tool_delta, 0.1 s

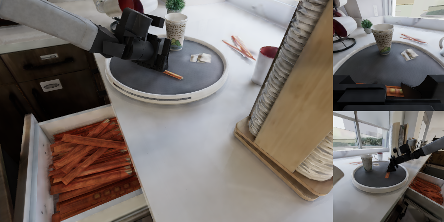R -26 357 608, 46 43 77, 86 0 -51, 74. Camera 393, 2 69 72, 100 -2 0

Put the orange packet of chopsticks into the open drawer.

R480496467517492493500
